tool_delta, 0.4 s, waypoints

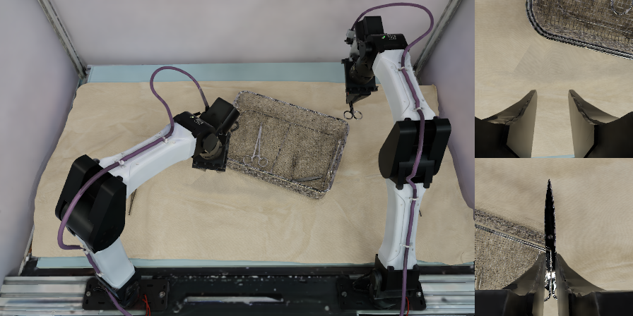R 307 793 671, 0 92 40, 100 -1 2, 9. L -74 837 478, 4 92 40, 99 2 -15, 31. Camera 934, -1 86 52, 100 1 0

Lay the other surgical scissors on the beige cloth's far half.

R506567563499500501491 L550615506497514501507
